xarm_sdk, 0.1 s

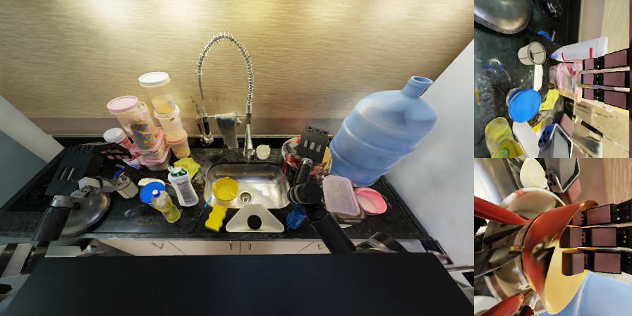R 694 -317 172, 90 42 -9, 41 -90 -13, 0, tips -15 93 161, -26 99 129, -24 100 89, -22 119 66. L 481 441 247, 50 -86 -9, -85 -51 12, 72, tips -24 -97 159, -12 -171 180, -18 -194 156, -18 -211 126. Base. Camera 110 2 724, 67 -1 -75, -1 -100 0
right.set_servo_cartesian([693.7, -317.3, 171.8, -125.1, -81.0, -30.3])
right.set_gripper_position(0)
right.move_thumb(-15.3, 93.4, 160.8)
right.move_index(-25.9, 98.5, 128.8)
right.move_middle(-23.8, 100.0, 89.0)
right.move_ring(-21.9, 119.4, 65.6)
left.set_servo_cartesian([481.2, 440.9, 247.4, 125.5, -81.3, -5.0])
left.set_gripper_position(501)
left.move_thumb(-23.7, -97.5, 158.6)
left.move_index(-11.8, -171.2, 180.3)
left.move_middle(-18.1, -194.0, 155.8)
left.move_ring(-18.3, -211.5, 126.4)
base.move(0.0, 0.0, 0.0)

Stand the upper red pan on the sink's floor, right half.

right.set_servo_cartesian([693.7, -317.2, 171.8, -125.0, -81.0, -30.4])
right.move_thumb(-14.9, 93.5, 160.5)
right.move_index(-25.9, 98.9, 129.2)
right.move_middle(-23.5, 100.1, 89.0)
left.set_servo_cartesian([470.8, 484.2, 214.5, 135.6, -76.6, -12.7])
left.set_gripper_position(537)
left.move_index(-7.3, -176.5, 184.2)
left.move_middle(-13.6, -199.7, 159.7)
left.move_ring(-14.0, -217.2, 130.0)
base.move(0.0, 0.0, 0.1)
